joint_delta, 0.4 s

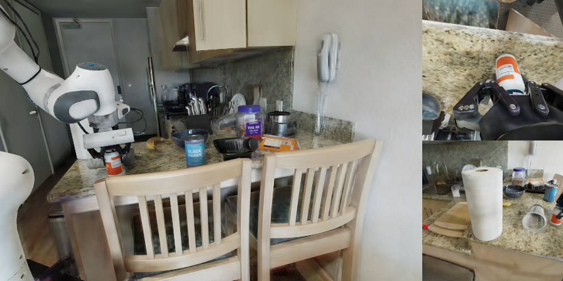R joints 15 -30 -9 -164 23 152 -58, 410 79 59, 29 28 -91, -70 72 -1, 52. Camera -162 -553 331, 88 39 -27, 39 -92 -5

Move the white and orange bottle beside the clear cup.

R517500490490518516486459
